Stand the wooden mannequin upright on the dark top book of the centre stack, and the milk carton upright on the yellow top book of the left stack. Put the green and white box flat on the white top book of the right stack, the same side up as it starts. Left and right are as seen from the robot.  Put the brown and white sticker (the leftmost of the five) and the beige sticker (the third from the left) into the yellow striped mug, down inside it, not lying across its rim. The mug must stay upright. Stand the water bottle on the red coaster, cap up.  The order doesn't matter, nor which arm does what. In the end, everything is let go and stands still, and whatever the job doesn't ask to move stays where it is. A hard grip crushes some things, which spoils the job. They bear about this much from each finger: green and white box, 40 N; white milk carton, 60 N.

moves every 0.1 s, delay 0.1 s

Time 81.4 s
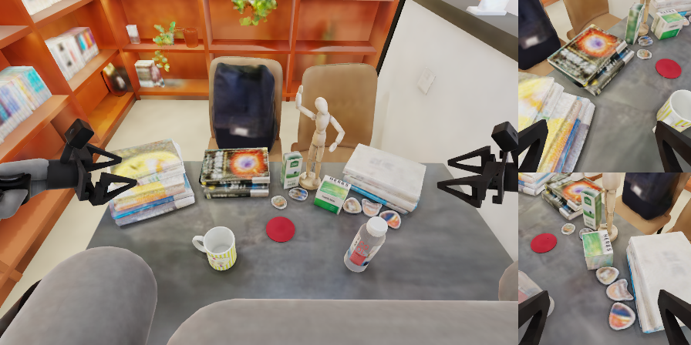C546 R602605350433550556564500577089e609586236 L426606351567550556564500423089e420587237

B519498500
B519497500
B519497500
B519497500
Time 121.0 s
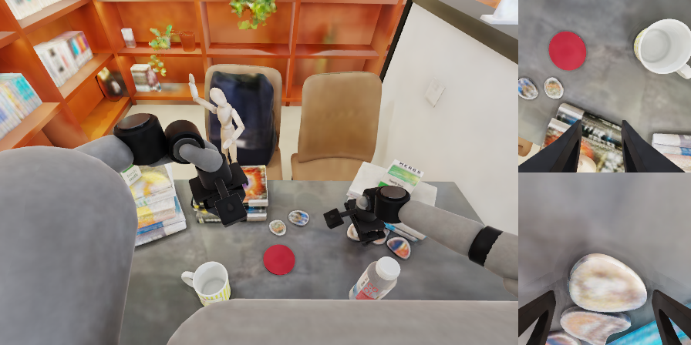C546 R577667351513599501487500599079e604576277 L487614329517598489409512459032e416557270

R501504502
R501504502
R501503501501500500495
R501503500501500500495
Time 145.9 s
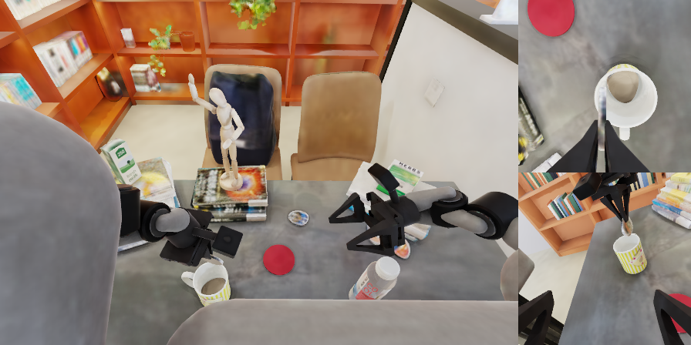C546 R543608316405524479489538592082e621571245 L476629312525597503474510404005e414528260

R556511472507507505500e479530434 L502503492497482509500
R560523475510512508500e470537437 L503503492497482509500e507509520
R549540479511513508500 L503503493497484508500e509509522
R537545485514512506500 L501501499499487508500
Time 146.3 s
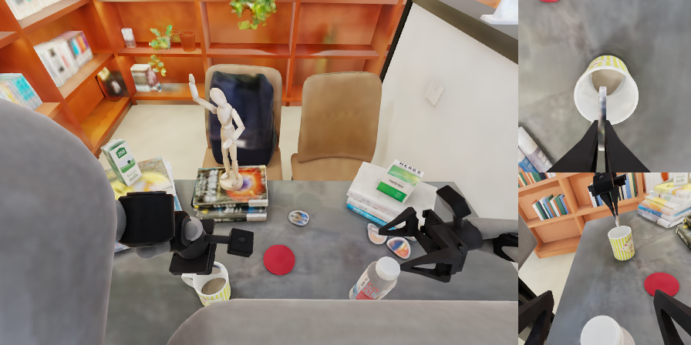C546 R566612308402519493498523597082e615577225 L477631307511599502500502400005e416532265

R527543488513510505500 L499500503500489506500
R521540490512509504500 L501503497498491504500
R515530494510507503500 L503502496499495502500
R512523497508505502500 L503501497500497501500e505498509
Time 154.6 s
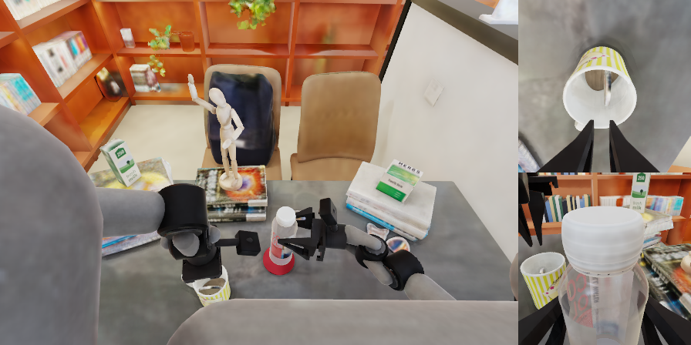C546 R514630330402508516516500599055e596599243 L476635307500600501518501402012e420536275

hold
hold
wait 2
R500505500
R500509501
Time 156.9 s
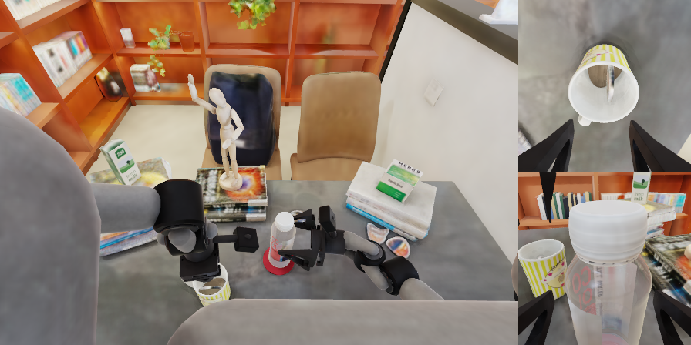C546 R517636330402508516516500599081e594600244 L475632308500600501518501402050e420533274

R536491495 L486476500500500501505
R533490494 L488480500
R523486496 L493487498e503479492
R513483497 L495492499e504482495
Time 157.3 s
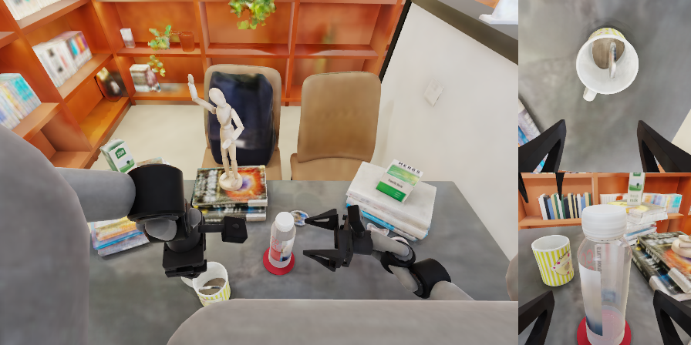C546 R530633329402509516516500599081e601596241 L470624307500600500518500402059e419524268

R505485498 L496494504
R504491500 L501497503
R502495501
R502496502
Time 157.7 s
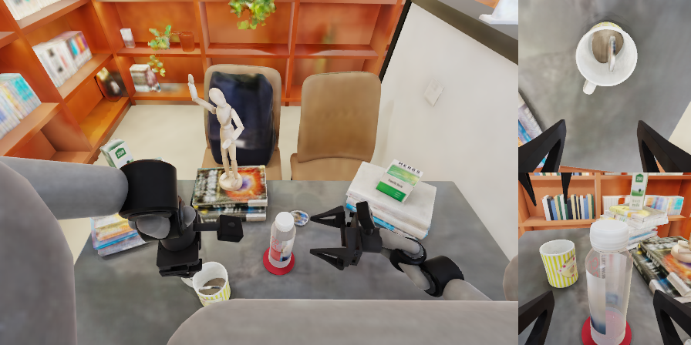C546 R532629327401508515515500599081e604593240 L468623307499600500518501402059e420520267

R502497503
R502497503
R502497503
R503497503
R502498501
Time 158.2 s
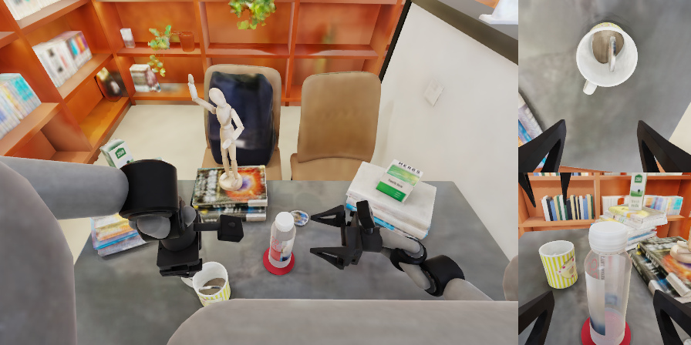C546 R532628328401508515515500599081e605593240 L468623307499600501518501402059e420520267

hold
hold
hold
hold
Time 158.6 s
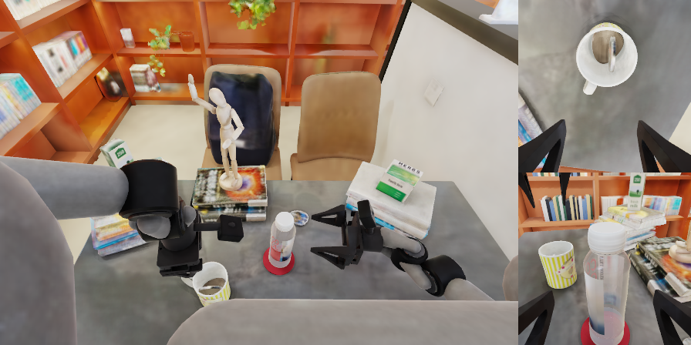C546 R532628328402508516516500599081e605593239 L469623307499600501518501402059e420520267

hold
hold
hold
hold
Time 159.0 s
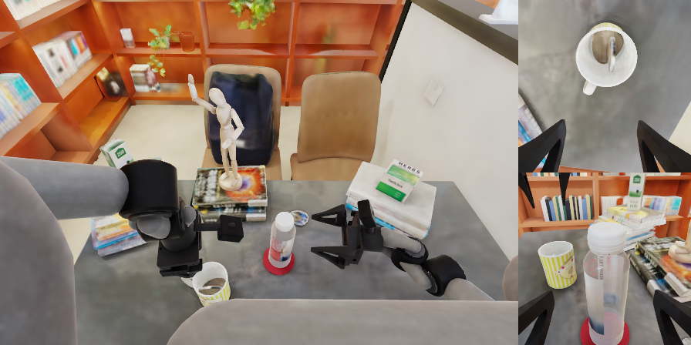C546 R532628328402508516516500599081e605593239 L469623307499600500518501402059e420520267

hold
hold
hold
hold
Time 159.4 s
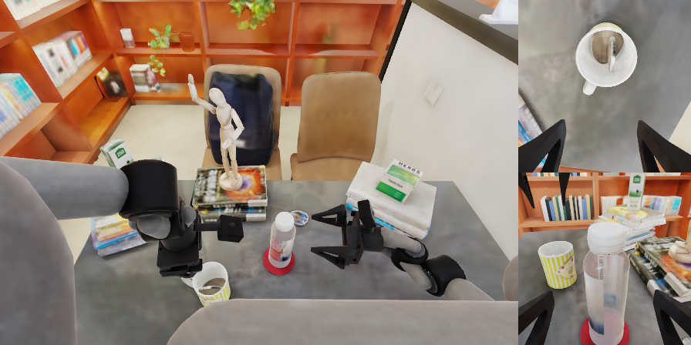C546 R533628328402508516516500599081e605593239 L469623307499600500518501402059e420520267

done
